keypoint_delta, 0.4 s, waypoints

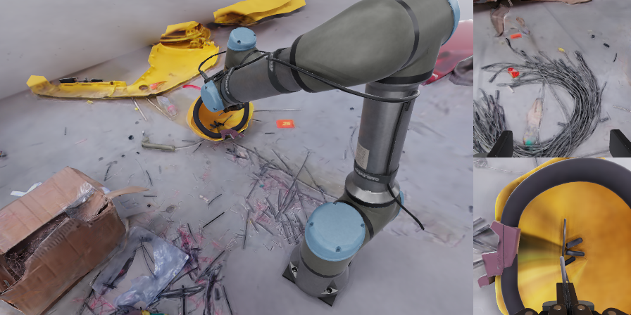R -44 673 863, -20 95 24, -60 -31 74, 3. L -565 360 -133, -43 86 28, 57 2 82, 87. Camera 795, -1 73 68, 100 1 0

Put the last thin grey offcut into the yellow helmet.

R486566517497499502503502496 L500500500503500504497500496
